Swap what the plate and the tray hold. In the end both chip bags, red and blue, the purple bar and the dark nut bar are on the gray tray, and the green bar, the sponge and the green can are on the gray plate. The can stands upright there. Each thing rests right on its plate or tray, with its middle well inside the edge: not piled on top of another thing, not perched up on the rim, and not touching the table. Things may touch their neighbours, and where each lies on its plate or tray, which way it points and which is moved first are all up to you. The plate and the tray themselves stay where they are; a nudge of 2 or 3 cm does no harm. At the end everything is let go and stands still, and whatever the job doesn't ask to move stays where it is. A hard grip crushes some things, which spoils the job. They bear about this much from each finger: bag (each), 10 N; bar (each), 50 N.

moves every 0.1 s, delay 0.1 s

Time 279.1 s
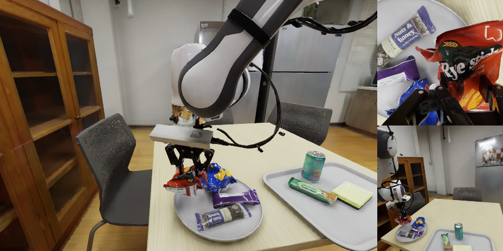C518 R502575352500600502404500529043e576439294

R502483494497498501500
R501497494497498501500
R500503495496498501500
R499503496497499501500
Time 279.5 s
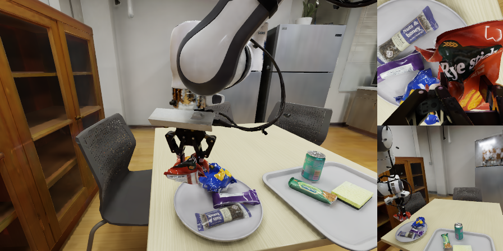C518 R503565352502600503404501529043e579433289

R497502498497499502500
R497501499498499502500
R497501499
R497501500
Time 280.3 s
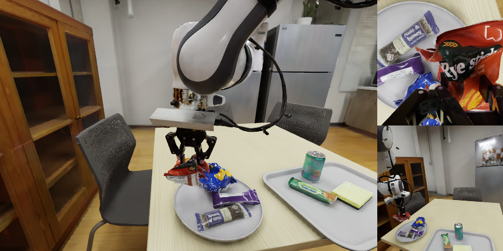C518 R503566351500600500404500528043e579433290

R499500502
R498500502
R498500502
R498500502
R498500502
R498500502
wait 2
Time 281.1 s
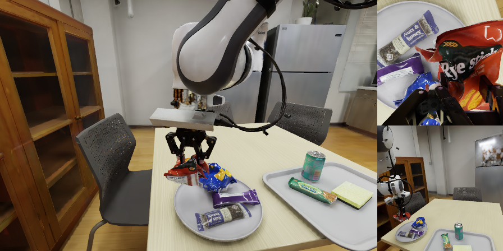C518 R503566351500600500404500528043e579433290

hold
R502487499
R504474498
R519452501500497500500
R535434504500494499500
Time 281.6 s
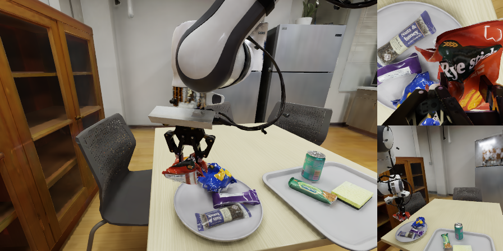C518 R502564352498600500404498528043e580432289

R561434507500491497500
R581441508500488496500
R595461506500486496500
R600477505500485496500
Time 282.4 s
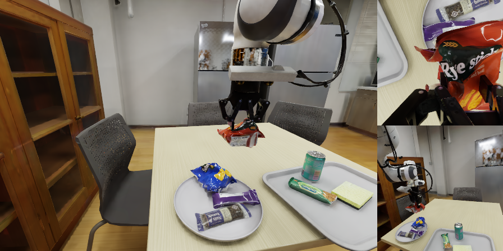C518 R539544363499600499400499505043e597419277

R592495508502484498500
R591495509502483499500
R590495509502483499500
R590495510501484499500
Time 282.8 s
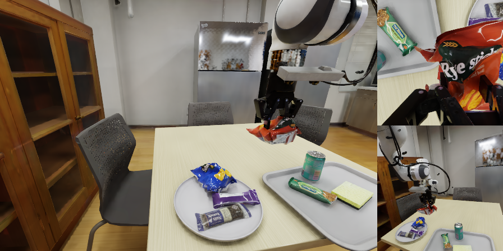C518 R570544369499600499401499487043e605416274

R589495510501484499500
R588495511501484499500
R587495514501484499500
R586495516501484499500
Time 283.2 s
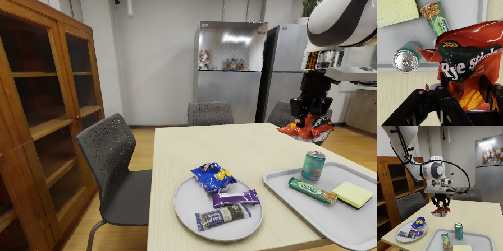C518 R598544374500600499404499471043e611416273

R585497518501483500500
R585501519500483500500
R583514522499484500500
R582525524498484500500
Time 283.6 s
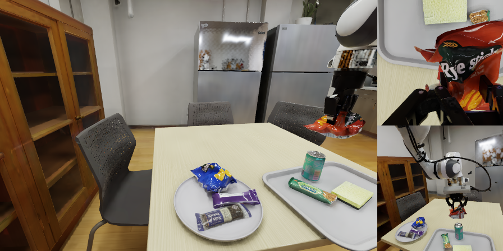C518 R625543379500600502411501455043e619419275

R572547524498486500500
R563564524497488499500
R547580521498491499500
R533590520499493499500
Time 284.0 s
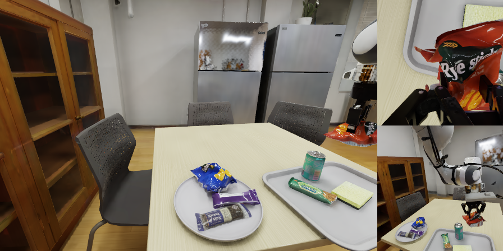C518 R644552384499600501416500445043e628426282

R519586514500495499500
R511577509500496498500
R506556505501497497500
R504539502501498496500
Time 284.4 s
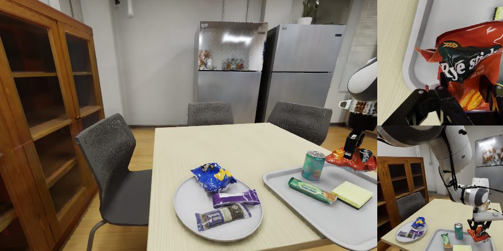C518 R651578386497600499419497441043e636442293

R503518501501499496500
R504505501501499496500
R505497501501499496500
R505496501501500496500
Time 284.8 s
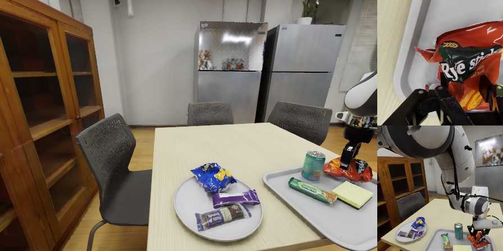C518 R651589385497600500420497440043e638448297

R505496500500500496500
R505496499500500496500
R505496499500500496540
R505496499500500496540
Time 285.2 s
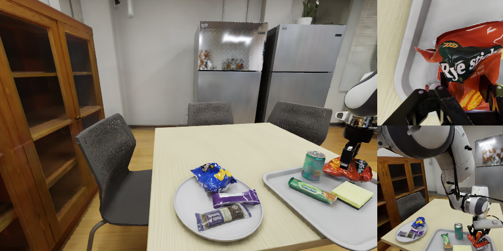C518 R651589386497600500420497440045e638448297

R504496499500500497540
R502496499500500498532
R501496499500500499523
R500497498500500499514
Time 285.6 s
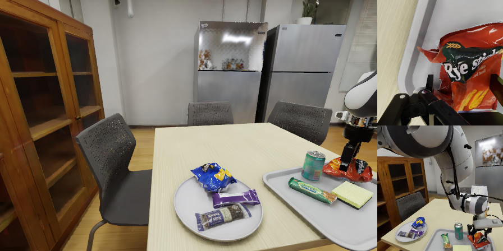C518 R652588386499600500420499440073e637448297

R500499497500500500505
R499500496
R499501496
R499501497
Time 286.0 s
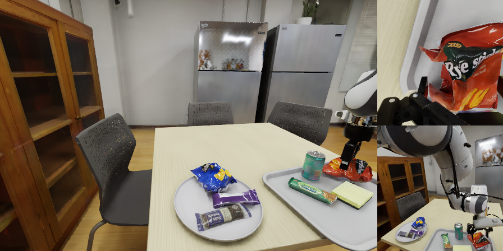C518 R652588386500600500420500440088e636447297

hold
hold
hold
R500480500
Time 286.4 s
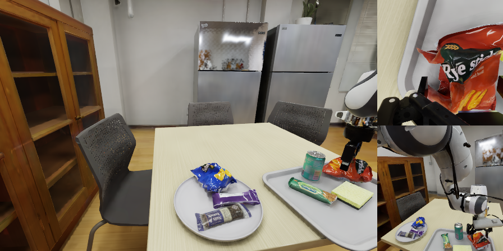C518 R652588385500600500420500440088e636446296

R500461500
R493433497500499500466
R484410492499497501466
R452424476497488501470
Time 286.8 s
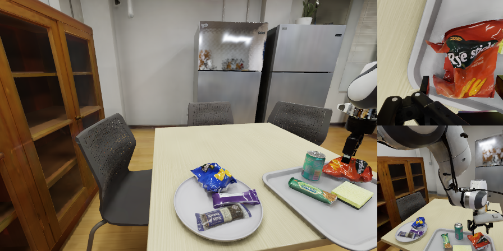C518 R653581387501600502420502440084e636443294

R424446463497480502479
R408476454496476502489
R405496452496475502500
R412504457498476501500
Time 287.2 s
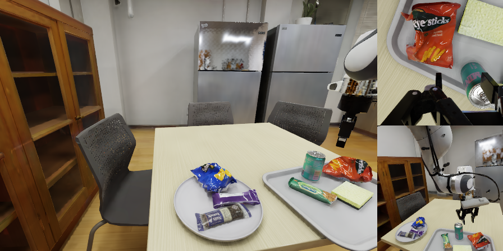C518 R632561380501600501432502427054e627427284

R419504463499476501500
R423501467500476500500
R425498470501476500500
R425496472501476500500
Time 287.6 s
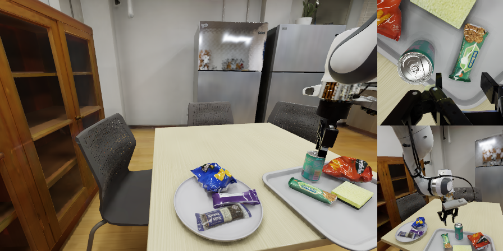C518 R609563370500600499447499415054e620422281

R424495472501476500500
R424495473501475499500
R423495474501475499500
R423495475501475500500
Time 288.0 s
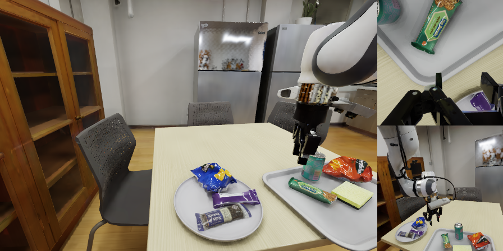C518 R585564360500600499468499405054e613419278

R422495476501476500500
R422495477501476500500
R422496478501476501500
R421496478501477501500
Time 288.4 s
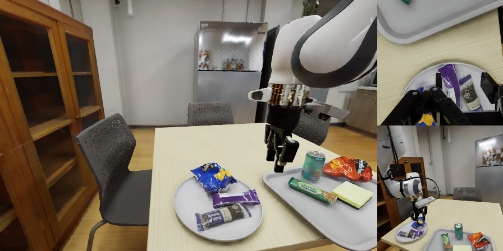C518 R561563350500600499491499400054e606418277

R420498478501477501500
R419503479500477501500
R417508480499478501500
R419521483499480501500
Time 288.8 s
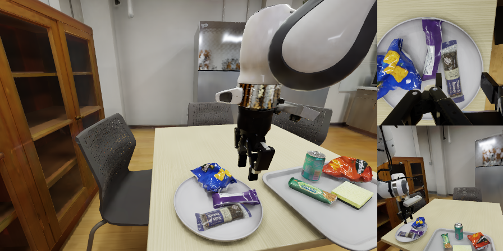C518 R536562339500600501518501402054e598419278

R422533485498481500500
R449542496498489500500
R474548506497496500500
R493531515
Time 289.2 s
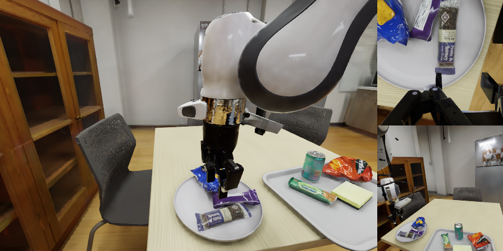C518 R518568331500600502535502406054e591423283

R499513518499502501500
R496501517
R493496514
R492496511
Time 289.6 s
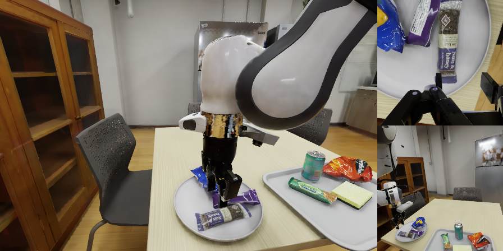C518 R519575332501600500534499406054e589428288

R492497510
R493498508
R495499505
R497501502
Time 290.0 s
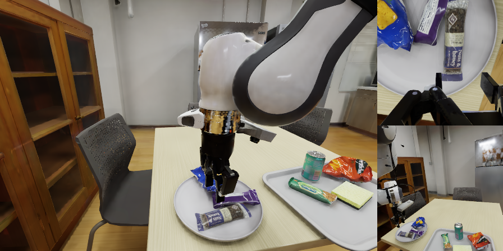C518 R518574335500600501534501406054e589428288

R498503500
R500504499
R501503499
R501502499
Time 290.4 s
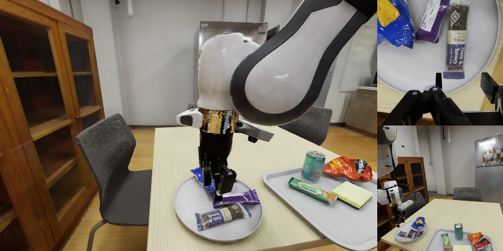C518 R517574335499600501534501406054e589429289

hold
R502499500
R502498500
R502499500
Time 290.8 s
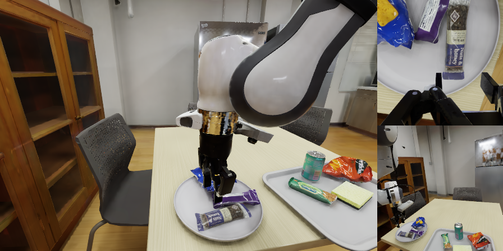C518 R517574335500600500534500406054e589430290

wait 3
R500509502500501500500
R500520505500503500500
R499541507500504500500
R496559509500505500500
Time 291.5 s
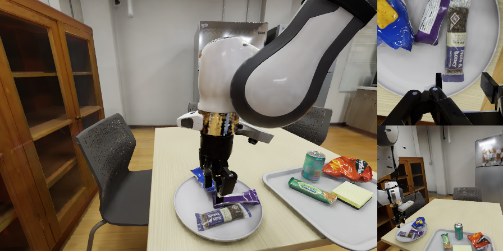C518 R517575335500600500535500406054e589430290

R493562504500504501500
R491558500500503502500
R492540498500502503500
R493522499501502503500
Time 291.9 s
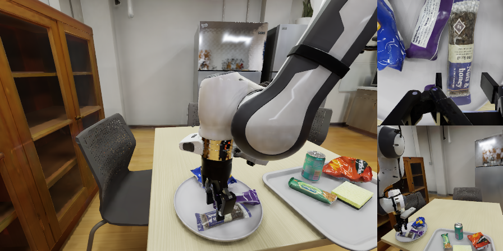C518 R519591336502600499533498406054e585440297

R494509501502502503500
R495502503503503502500
R495500502503503502500
R495500501502502502500
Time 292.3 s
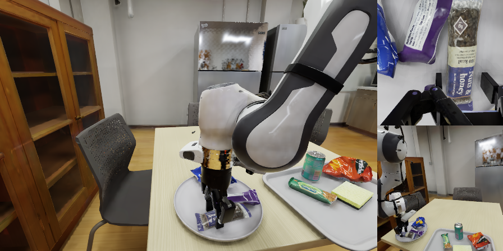C518 R519595335502600498533497406054e584443299

R496500501502502502460
R496500501502502502460
R497500500502502501460
R498500499501501500460
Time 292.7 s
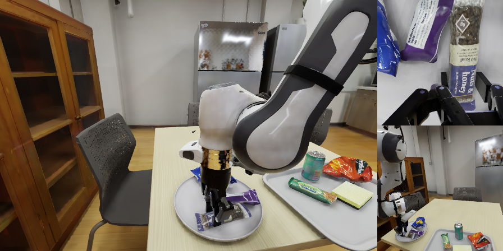C518 R518595336501600499532499405041e584443299

R500499499501500500469
R501499499500500500477
R502499499500500500477
R503499499500500500477
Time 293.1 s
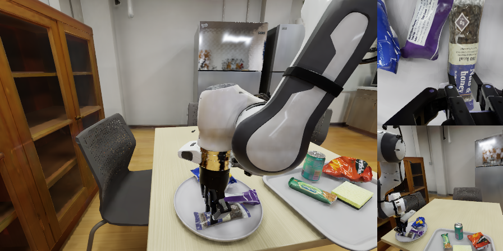C518 R518595336500600500531500405024e583443299

R502499499
R502499499
R502499499
R502499499
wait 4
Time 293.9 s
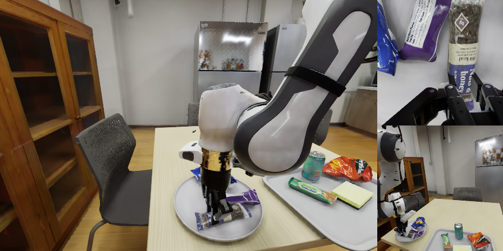C518 R518595335500600500531500405024e583442299

hold
R499488501
R499477501
R504453500
R511433498
R535428496498502498490
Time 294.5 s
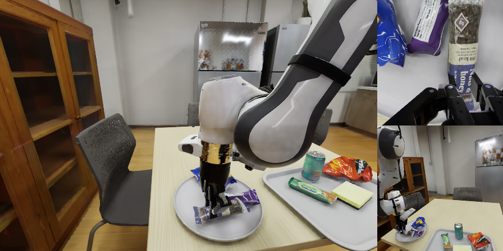C518 R517589337498600501531502405024e586438296

R558429495499503497490
R580447493498504497490
R592464490498504497490
R597480489498505497490
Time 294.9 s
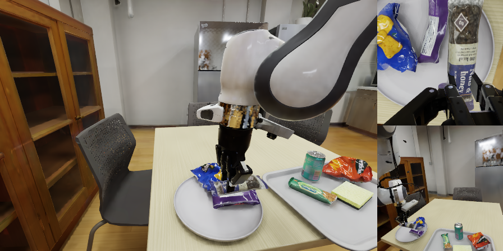C518 R531571338498600502526502403024e596425285

R593489489498505498490
R588493491499505500490
R584495493499505501490
R583496495500505501490
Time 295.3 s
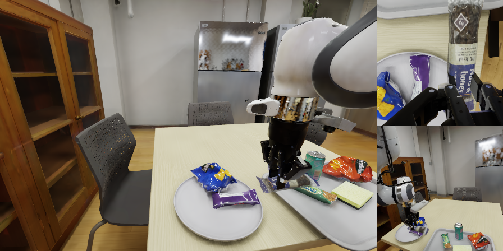C518 R557568337501600500520500402024e604417275

R583497497500504501490
R581505501501504502490
R580513504501504502490
R569533507500504502490
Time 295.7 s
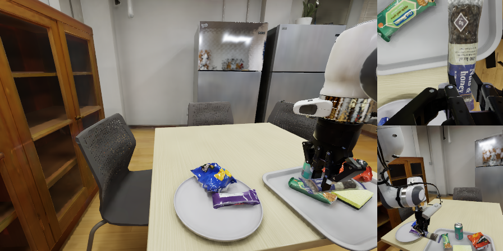C518 R584568336502600500514500401024e611414269

R558551510500502502490
R532564509
R511571508498501503490
R496564507498500503490
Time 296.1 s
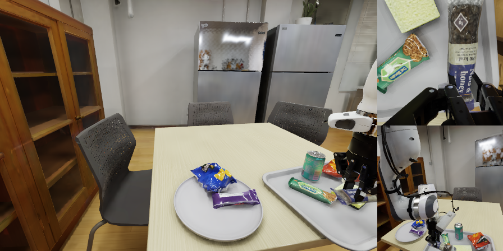C518 R608579336502600502509502400024e619419275

R491553507
R493535507
R496521507
R499512508
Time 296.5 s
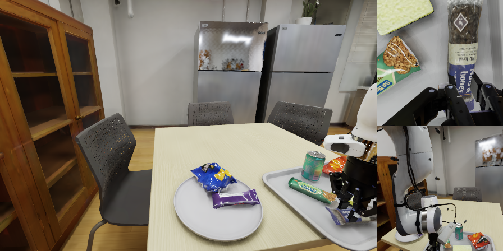C518 R607591334500600500509500400024e621427286

R500508508
R500507508
R499507508
R499507507500500500525
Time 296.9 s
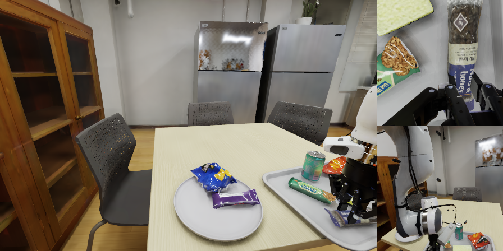C518 R607592334500600500509500400024e621428288

R499506507500500500525
R499506506500500500525
R499506504499500500516
R499505502499500500507
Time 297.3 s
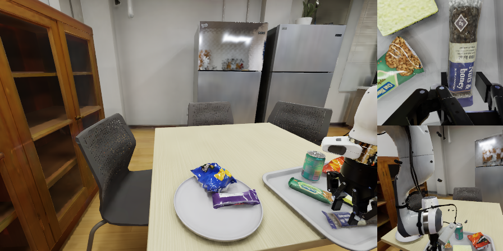C518 R606593336500600501509501400045e621429289

R500503501
hold
hold
R501498499
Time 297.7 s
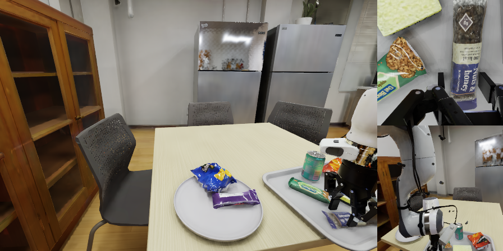C518 R606595336499600500509500400048e621431290

R501498498
R501498498
R501498498
R501498498
R501498498
R501498499
R501498499
R501498499
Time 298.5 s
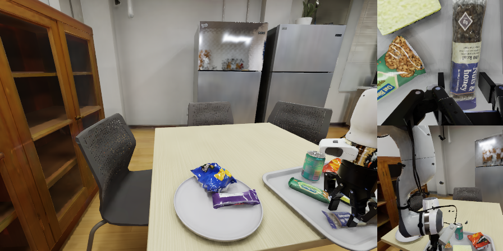C518 R606595336500600500509500400048e621431290

R501498500
R501498500
R500498499
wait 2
R500500498
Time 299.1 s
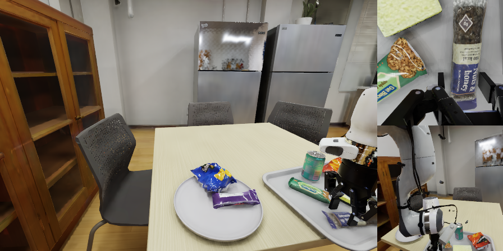C518 R606594336500600500509500400048e621430290

hold
hold
R500483499
R500467500
R502443507501507500512
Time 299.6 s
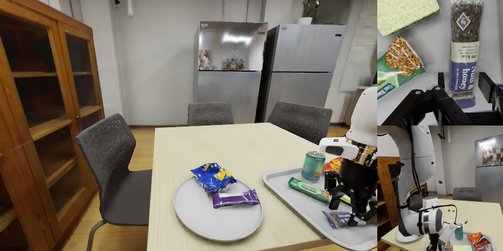C518 R606593336499600499508499400048e621429288

R505424513501515499512
R508436524501531498509
R509455532500543497500
R506481537500549498500
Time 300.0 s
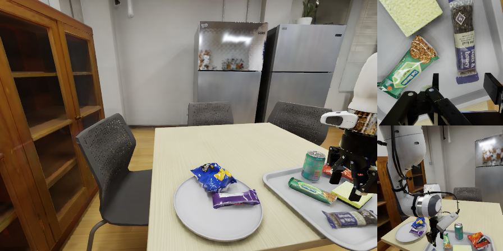C518 R606575341499600500487499401061e621419276

R501501542500552500500
R500509545500550501500
R500513546500548501500
R499513539500536501500
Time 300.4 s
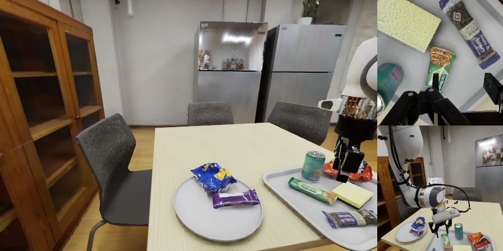C518 R608570349501600501446501416061e618418274

R499512531499525500500
R499511518499511500500
R499510509499502500500
R500509506
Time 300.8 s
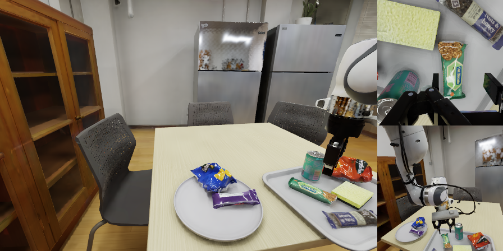C518 R608572356500600500424500435061e617421279

R500508506
R500507507
R500507507
R500507507
R500507507
R500505506
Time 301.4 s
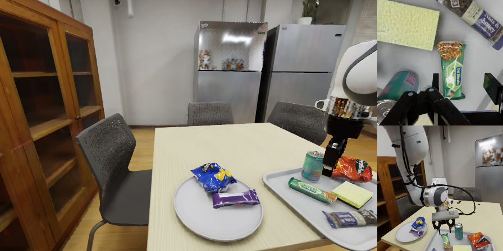C518 R608572356500600500424500435061e617421280

R501503505
R501501503
hold
hold
